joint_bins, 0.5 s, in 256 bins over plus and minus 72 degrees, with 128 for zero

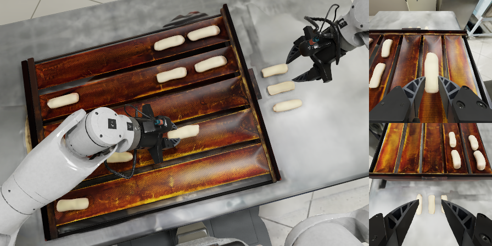R joints 32 -20 -48 -77 38 -5 77, 409 -378 179, 0 42 -91, 100 0 0, 49. L joints 37 -42 -26 -119 -34 51 -44, 319 -24 149, 0 -63 -78, -100 -1 0, 30. Camera 153 -6 940, 24 -6 -97, -24 -97 0

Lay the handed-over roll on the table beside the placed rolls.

135 136 131 84 135 161 111 141 128 128 128 128 128 128 128 80
